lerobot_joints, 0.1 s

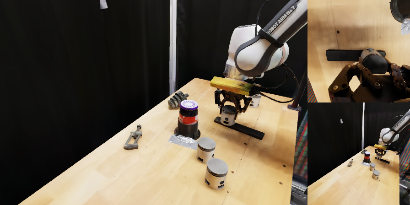R joints 4 25 -12 -124 12 149 76, 557 -89 52, 0 0 -100, 100 -6 0, 58. Camera 412 612 475, 53 -69 -48, -80 -60 -3
{"j1.pos": 3.7, "j2.pos": 25.0, "j3.pos": -12.4, "j4.pos": -123.6, "j5.pos": 11.8, "j6.pos": 148.8, "j7.pos": 75.7, "grip.pos": 66}

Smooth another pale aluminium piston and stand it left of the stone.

{"j1.pos": 3.5, "j2.pos": 29.2, "j3.pos": -12.3, "j4.pos": -117.5, "j5.pos": 12.0, "j6.pos": 146.9, "j7.pos": 76.7, "grip.pos": 20}
